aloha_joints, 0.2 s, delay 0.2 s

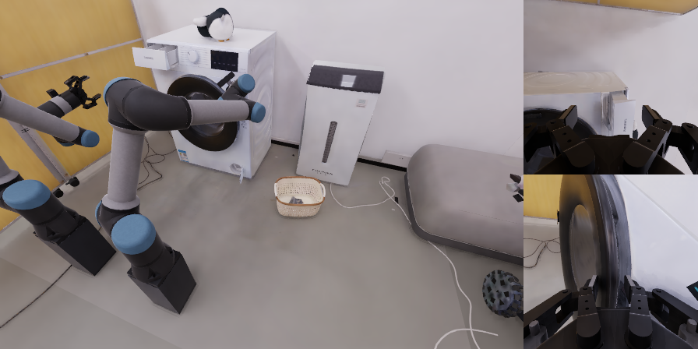R joints -201 -62 81 -133 -36 -84, 792 -196 622, 51 67 -54, 86 -39 32, 36. L joints -178 -81 135 -242 -97 -91, 519 375 710, 99 -8 14, -14 1 99, 85. Camera -239 -771 1142, 69 25 -68, 34 -94 0
[-3.106, -1.419, 2.362, -4.226, -1.690, -1.585, 1.00, -3.504, -1.076, 1.421, -2.325, -0.633, -1.466, 0.42]

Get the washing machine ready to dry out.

[-3.106, -1.419, 2.362, -4.226, -1.690, -1.585, 1.00, -3.501, -1.127, 1.527, -2.436, -0.657, -1.391, 0.43]
